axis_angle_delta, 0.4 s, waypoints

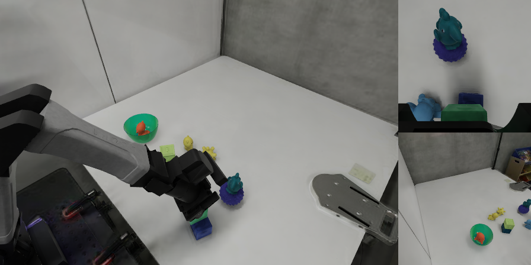R 383 -189 129, 50 -16 -85, -31 -95 -1, 44. Camera 172 -414 721, 52 51 -69, 70 -71 0

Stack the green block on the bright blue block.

position: -0.1 -1.3 -1.2; rotation: -0.09 0.26 -0.96 2.7; gripper: 0.0
